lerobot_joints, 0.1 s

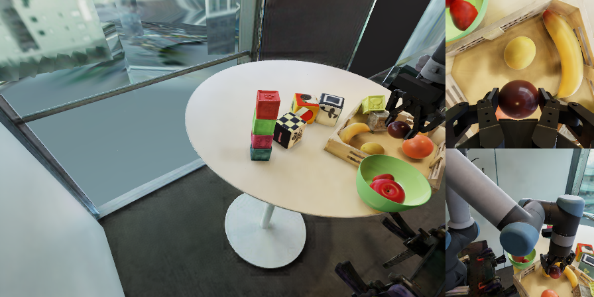R joints -222 -83 120 -127 -90 -119, 436 -213 108, 0 -1 -100, 98 -21 0, 51. Camera 334 467 507, 57 -39 -72, -57 -82 0
{"j1.pos": -221.8, "j2.pos": -83.0, "j3.pos": 119.7, "j4.pos": -127.1, "j5.pos": -90.5, "j6.pos": -119.5, "grip.pos": 61}

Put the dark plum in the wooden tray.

{"j1.pos": -222.8, "j2.pos": -74.5, "j3.pos": 118.2, "j4.pos": -133.4, "j5.pos": -89.9, "j6.pos": -123.9, "grip.pos": 13}
